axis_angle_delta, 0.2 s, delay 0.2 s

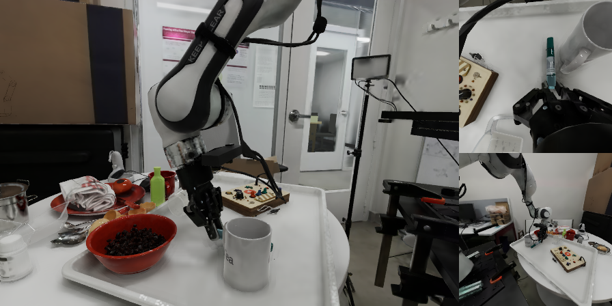R 553 45 32, -41 -1 -91, -1 100 -1, 21. Camera 338 484 307, 39 -90 -19, -92 -40 3

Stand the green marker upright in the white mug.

position: -0.7 -0.8 9.8; rotation: 0.54 -0.49 0.68 22.1; gripper: 0.0
